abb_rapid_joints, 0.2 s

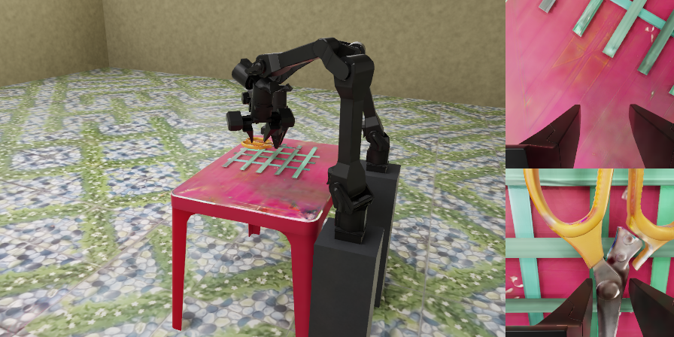R joints 7 108 76 -58 0 4, 338 -188 53, 0 0 -100, 5 -100 0, 21. L joints -25 92 74 -52 12 28, 315 43 145, 22 -33 -92, -82 -57 1, 34. Camera -128 1111 518, 37 -85 -37, -92 -40 0
T_ROB_R: MoveAbsJ [7.2,108.0,76.3,-58.3,0.2,4.2], vmax, fine, tool0;
T_ROB_R: g_MoveTo 21.1;
T_ROB_L: MoveAbsJ [-24.9,92.2,74.3,-51.5,12.0,28.1], vmax, fine, tool0;
T_ROB_L: g_MoveTo 33.9;

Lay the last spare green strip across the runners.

T_ROB_R: MoveAbsJ [7.6,109.8,72.6,-52.9,-0.3,4.7], vmax, fine, tool0;
T_ROB_R: g_MoveTo 0.0;
T_ROB_L: MoveAbsJ [-20.0,86.6,68.4,-50.6,12.1,27.3], vmax, fine, tool0;
T_ROB_L: g_MoveTo 34.1;
